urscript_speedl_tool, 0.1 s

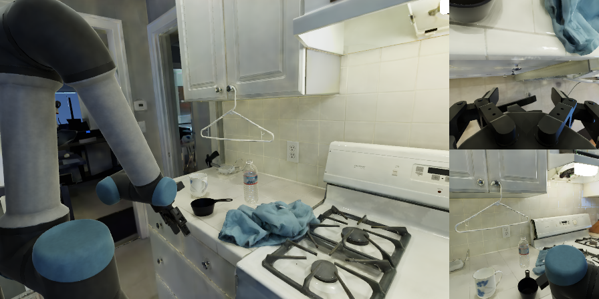R -171 432 678, 45 89 -9, 57 -36 -74, 85. Camera 443, -1 21 98, 100 6 0

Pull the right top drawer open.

speedl(in_tool([-0.069, -0.012, 0.000, -0.04, 0.17, -0.09]), a=5)
rq_move(0)
